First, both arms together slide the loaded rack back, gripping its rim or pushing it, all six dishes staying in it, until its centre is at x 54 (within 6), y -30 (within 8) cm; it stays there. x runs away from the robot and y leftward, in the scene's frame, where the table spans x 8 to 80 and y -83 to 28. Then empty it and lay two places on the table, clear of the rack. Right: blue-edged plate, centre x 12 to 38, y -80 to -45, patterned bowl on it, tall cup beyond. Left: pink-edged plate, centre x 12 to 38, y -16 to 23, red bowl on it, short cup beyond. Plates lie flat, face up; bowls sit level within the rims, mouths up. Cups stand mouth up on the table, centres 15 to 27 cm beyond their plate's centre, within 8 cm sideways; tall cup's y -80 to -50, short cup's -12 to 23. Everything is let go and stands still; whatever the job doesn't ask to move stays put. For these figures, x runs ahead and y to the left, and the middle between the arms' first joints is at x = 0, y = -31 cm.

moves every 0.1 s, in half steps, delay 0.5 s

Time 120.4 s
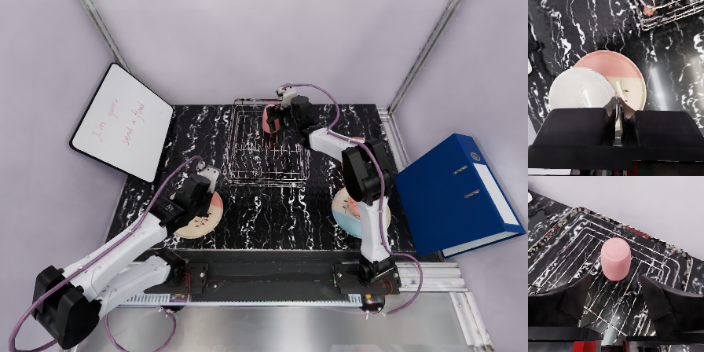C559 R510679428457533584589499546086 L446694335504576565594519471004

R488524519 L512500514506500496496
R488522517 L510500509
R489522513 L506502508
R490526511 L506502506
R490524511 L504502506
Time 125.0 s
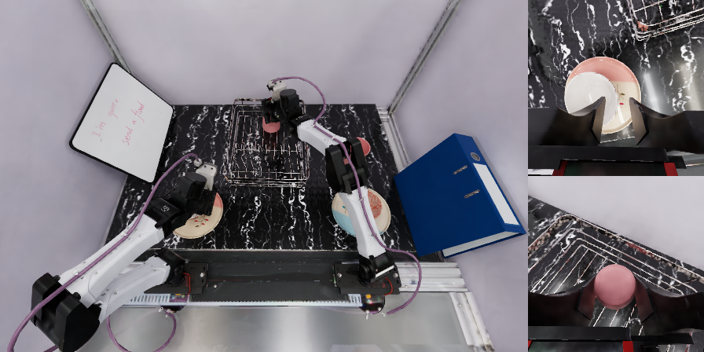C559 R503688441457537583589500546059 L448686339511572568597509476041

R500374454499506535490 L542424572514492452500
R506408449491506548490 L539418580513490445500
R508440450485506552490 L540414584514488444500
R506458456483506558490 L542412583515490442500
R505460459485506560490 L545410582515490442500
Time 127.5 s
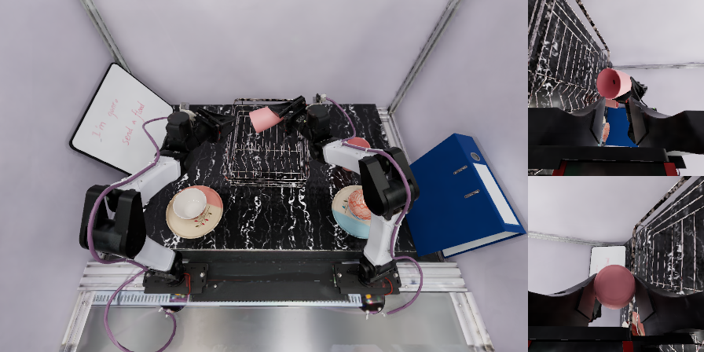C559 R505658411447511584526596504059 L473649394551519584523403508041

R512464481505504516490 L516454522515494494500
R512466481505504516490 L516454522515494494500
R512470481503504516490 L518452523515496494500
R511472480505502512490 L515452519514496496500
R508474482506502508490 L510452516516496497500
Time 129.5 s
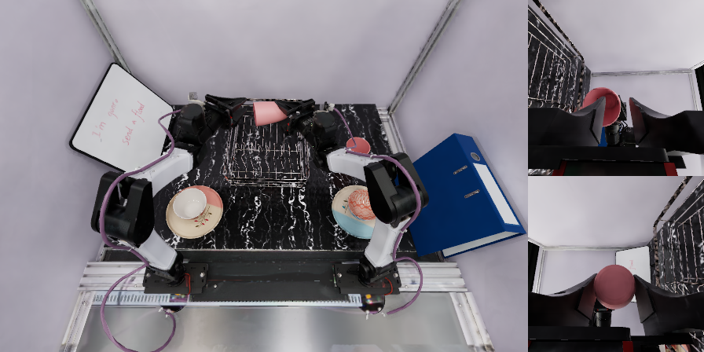C559 R508650406450500587500600501059 L481638401548504587508400500041

R499508502
R499506502
R499508502
R499506502
R499506502
R499506502
R499504502
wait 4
L515502501499504504500
L529502501498506506500
L541502503498506506500
L545500504499506504500
L538500506
L525500506
L518498508
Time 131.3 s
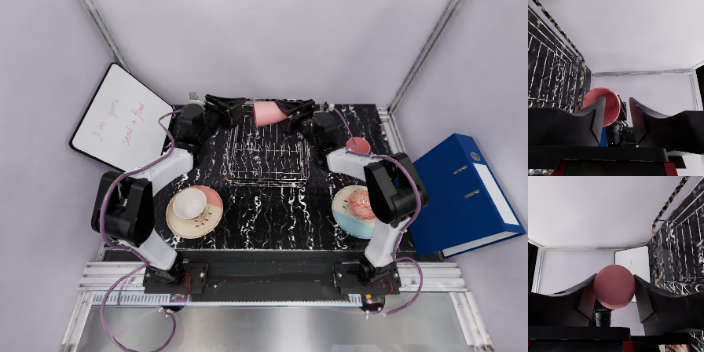C559 R508650406450500587500600500059 L482638401549504587508400500041

L517496506
L519494506
L522496505
L523496507
L517498506
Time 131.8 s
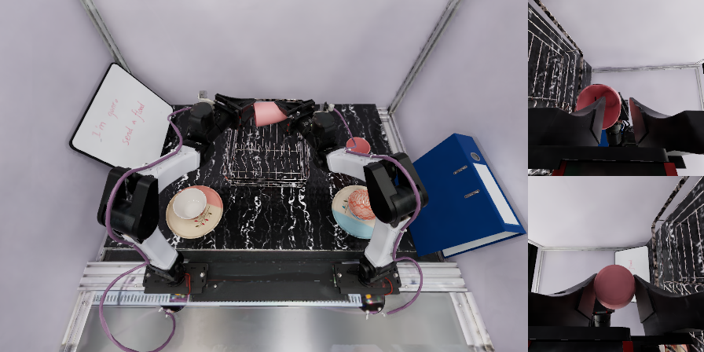C559 R508651406450501587500600499059 L489639401552505585510401500041

L511498506
L505498504
L503496503
L503496503
L503496503
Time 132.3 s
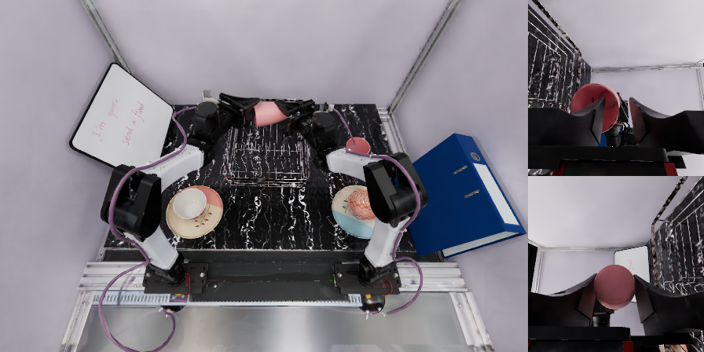C559 R508651406450501587500600499059 L492639401552505585510401500041

L504496501
hold
hold
hold
hold
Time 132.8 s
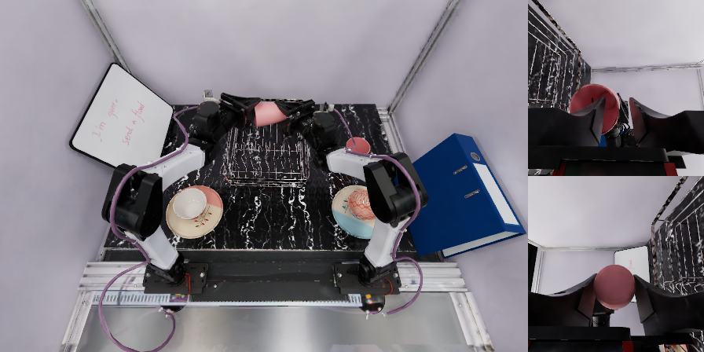C559 R508651406450501587500600499059 L493639402551505586510401500041

hold
hold
L499500502500500500460
L499500502500500500460
L499500502500500500471
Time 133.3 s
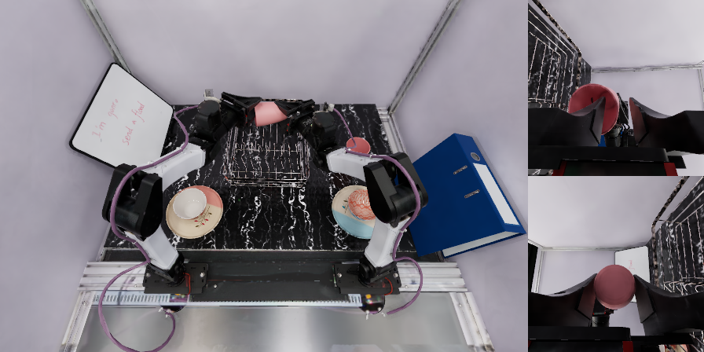C559 R508651406450501587500600500059 L493639402551506586511401501041

L499498502502500501495
L499498502502500501495
L499498502502500501495
hold
hold
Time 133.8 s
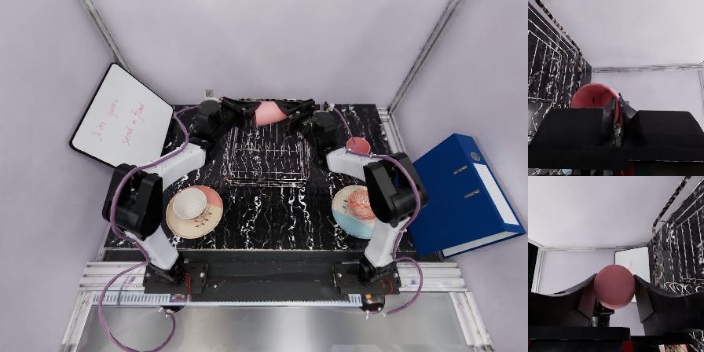C559 R508650406450500587501600500059 L493639402551507586511401501006

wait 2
R500502500500498500528
R501502498500498500528
R501502498500498500527
L498496499
L499492497
L499492497
L501492498
R515502492 L499492497
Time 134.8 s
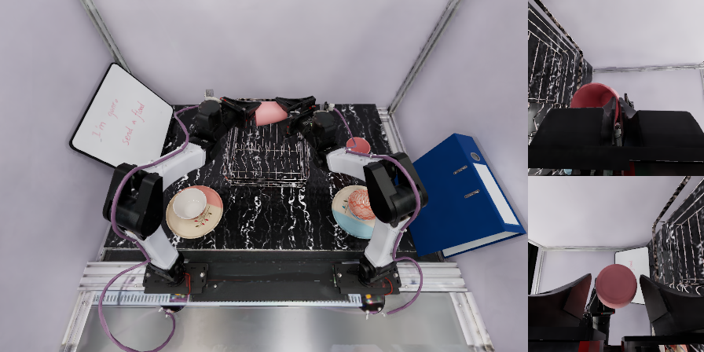C559 R508650406450500587501600500086 L493640402551507586512401501006

R526504485 L499492497
R547504467500502500500 L482492496
R564500451 L465494493
R561476429503512503500 L445490487499500508495
R545456414507520504500 L425484484498500518495
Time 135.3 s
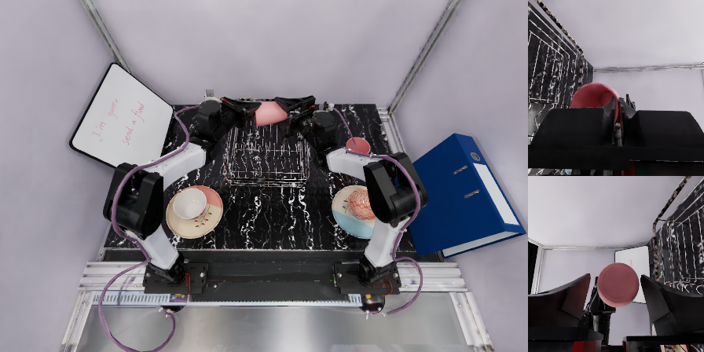C559 R508650406449500586501600500086 L493640402551507586512401501006

R526454420507522504500 L429484479497500522495
R512458418507528504500 L447490474494504532495
R506466418505532504500 L464500476490506537495
R509482421499536502500 L471504480489508541495
R514482418497538501500 L466504481488506542495
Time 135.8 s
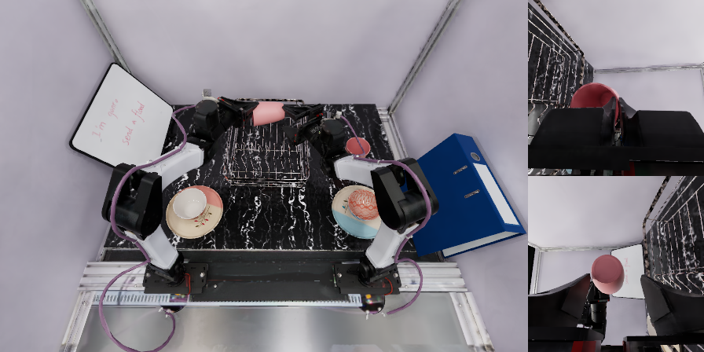C559 R515654399451504587502600496086 L489639403550507586513401501006

R522484421497542501500 L461506479490504545495
R524498426494544500500 L461508477490504543495
R525506424492544498500 L459514476490504543495
R527510425490546497500 L457520478490502545495
R532516428489546496500 L456522479490502543495
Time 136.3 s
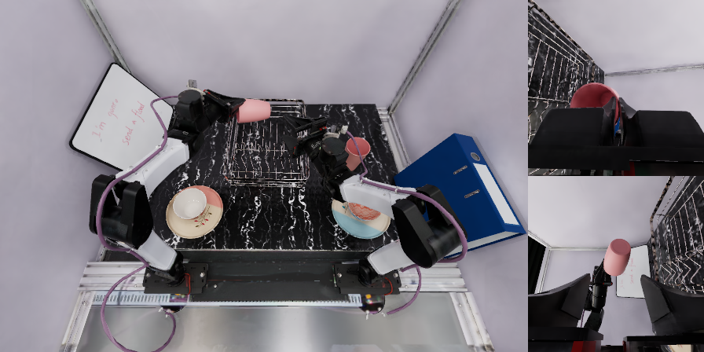C559 R514646382460499592500600501086 L480635402548516587529404502006

R536518455491538495500 L450524480488500549495
R539526483492530493500 L444528480489500553495
R537534502490522491500 L437534480487500559495
R528536503490516491500 L433542480488500561495
R521532500492510491500 L431554480485500565495
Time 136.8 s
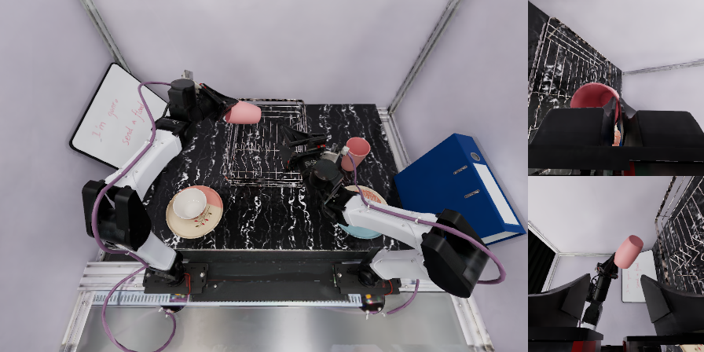C559 R511640366476496597497600503086 L475636401544529585550413504006

R519528500494508492500 L431562480483500564495
R515524499494506494500 L430568482483498566495
R509514499497504497500 L430572483483498566495
R505504497 L429582485483498566495
L431586486481498565495
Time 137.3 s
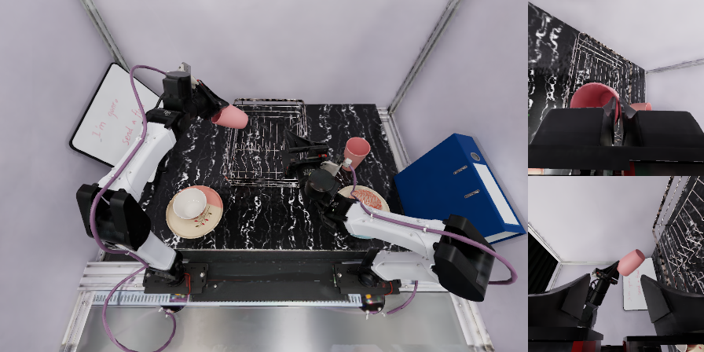C559 R513639362488498599497600502086 L467638400533541585572431505006

L433594485481500565495
R498496499 L434608483480500567495
R497496501 L435626479480498563495
R497496501 L442636479479500558495
R497496501 L454614485484500549495
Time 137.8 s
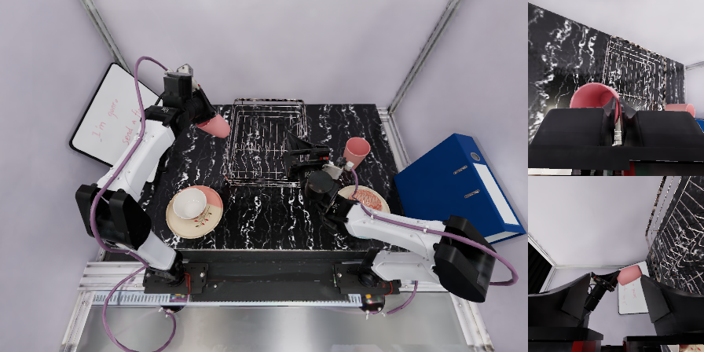C559 R516643362491501600500600499086 L457645398516553583591459508006

R496496499 L465606493490500539495
R496496499 L474600496492500531495
R498496499 L480588496493500523495
R497496501 L487588496493500517495
R497496501 L491578495494500511495
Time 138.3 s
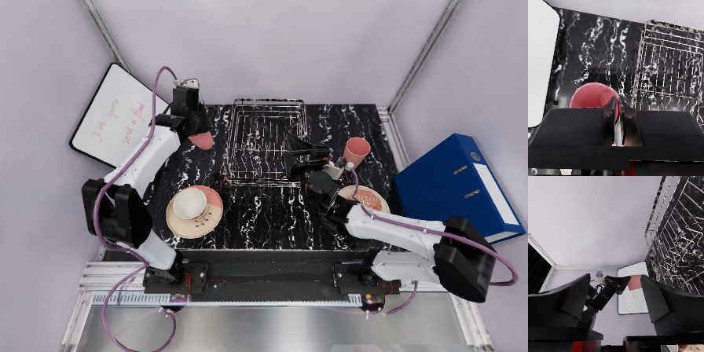C559 R516643362491501600500600499086 L447661396496561579599491511006

L492574491495500509495
L495572490494502506495
L495564490494502506495
L495558490494500506495
L495552488494500506495
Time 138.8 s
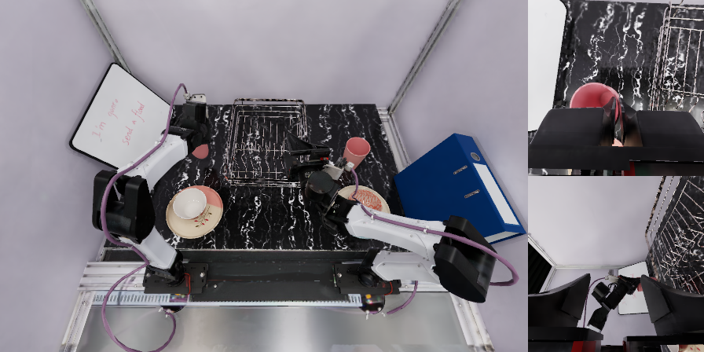C559 R516643362491501600500600499086 L443675397488561578599505512006

L496552486492500506495
L495552484492500506495
L495554484489500507495
L494556481489500507495
L494550481489500507495
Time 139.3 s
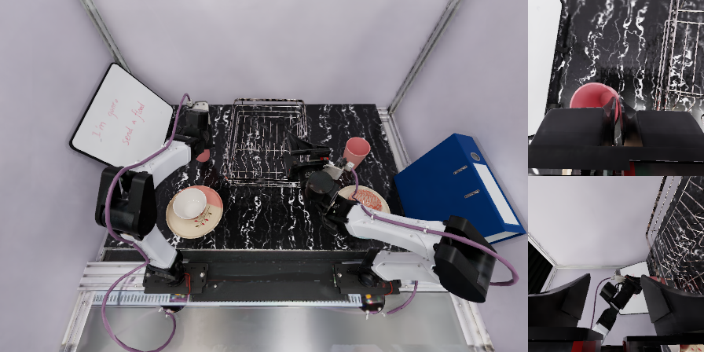C559 R516642362491500600500600500086 L443682398488560579599505511006

L494544479489500507495
L494538479489500507495
L494536479489500507495
L494538479487500506495
L494538479487500506495
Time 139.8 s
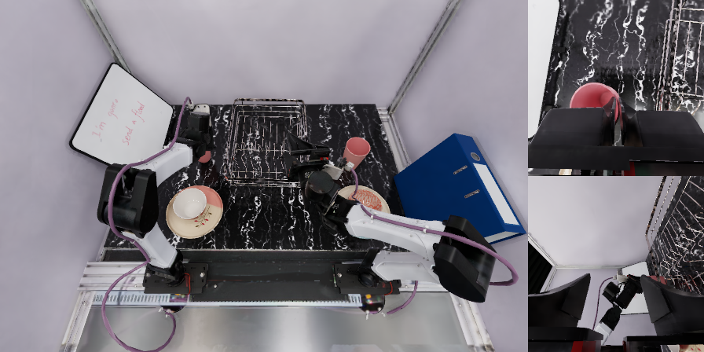C559 R516643362491500600500600500086 L443685398488559580599505512006

L494536479487502506495
L495526482490502505495
L495514488495500503495
L498504493
hold
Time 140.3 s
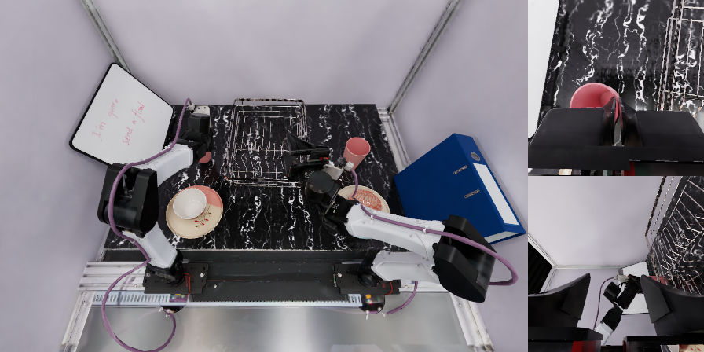C559 R516642362491500600500600500086 L443687398487560579599506512006

hold
hold
hold
hold
L500498500500500500523
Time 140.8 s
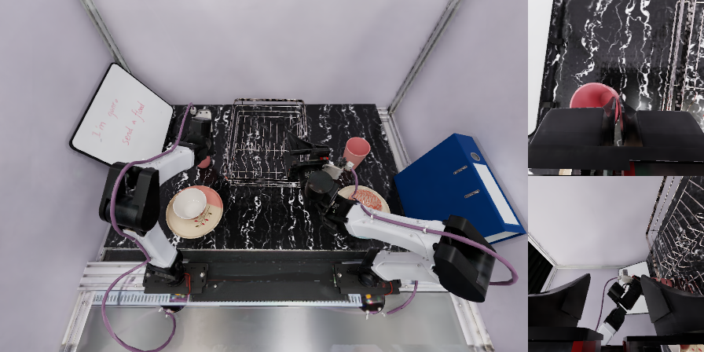C559 R516642362491500600500600500086 L442691396486562577599508511006

L500498500500500500523
L500498500500500500520
hold
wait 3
L501480498
L502464494
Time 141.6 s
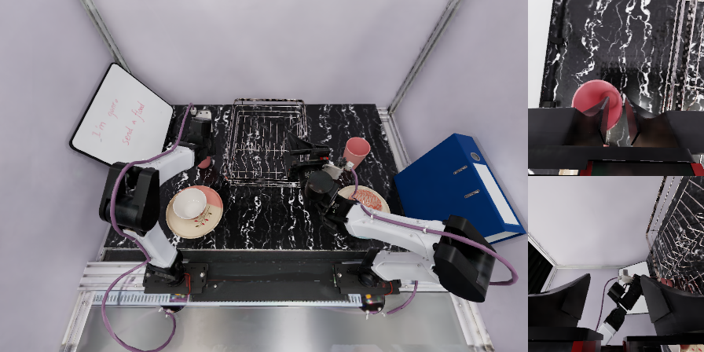C559 R516642362491500600500600500086 L442691396486562577599509511027

L502434488
L502402486
L499376464508500496500
L495370437508500496500
L488384406
L485400390
L487444416
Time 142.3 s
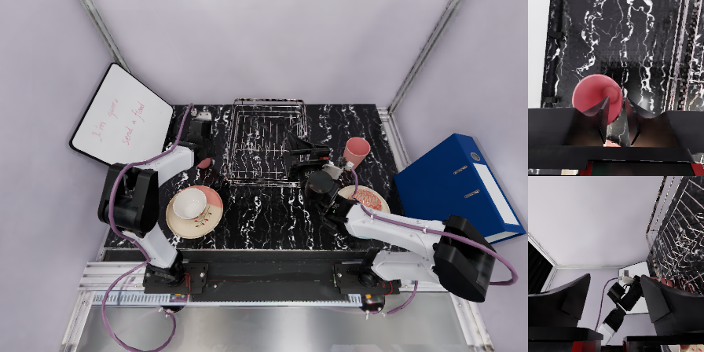C559 R516642362491500600500600500086 L442690393486565574599510510027

L488486446491496501500
L492520474489496503500
L495532488489496503500
L500526494492498499500
L501520498494498498500
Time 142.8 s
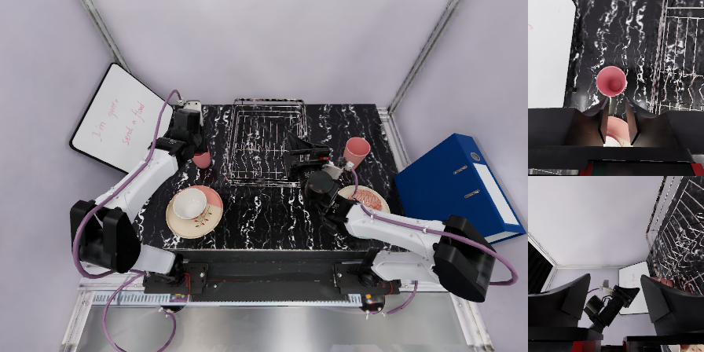C559 R516642362491500600500600500086 L441665381488559580599507509027

L500516500
L500510500
L500504500
hold
hold
